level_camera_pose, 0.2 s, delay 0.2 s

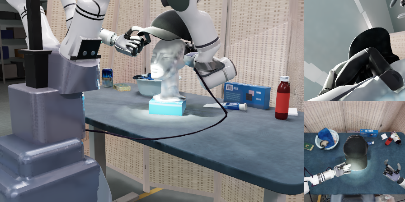R 185 12 1092, 42 -76 50, -14 49 86, 63, tips -10 85 134, -19 137 152, -24 77 90, -37 79 78, -57 77 76. L -29 -9 1285, 63 -70 -33, 74 67 -1, 0, tips 2 100 106, 21 106 139, 24 78 82, 34 88 69, 51 86 60. Camera 333, 0 21 98, 100 0 0
R546503523542424550486549586063t500500500i500500500m500500500r500500500l500500500 L493498571563430467574567499000t500500500i500500500m500500500r500500500l500500500

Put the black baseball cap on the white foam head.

R552499525542426552487552584070 L493499571563430467574567499000
